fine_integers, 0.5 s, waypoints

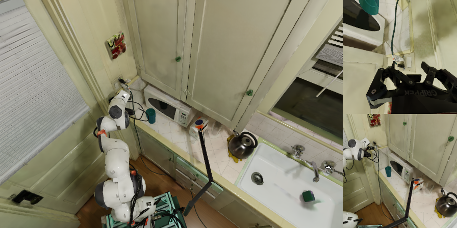R 693 -90 434, 84 -9 -54, 11 99 0, 89. Camera -208 -160 1372, 55 -19 -81, -33 -95 0
69338,-9040,43368,1211,21377,-655,8860

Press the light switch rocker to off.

done
